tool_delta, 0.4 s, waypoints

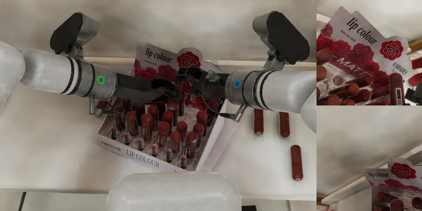R 56 586 546, -51 60 62, 71 70 -8, 41. L 22 605 531, 75 59 31, 66 -73 -20, 21. Camera 722, 0 77 64, 100 0 0

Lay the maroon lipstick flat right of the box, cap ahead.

R502500529500499500501 L500500500500500500489
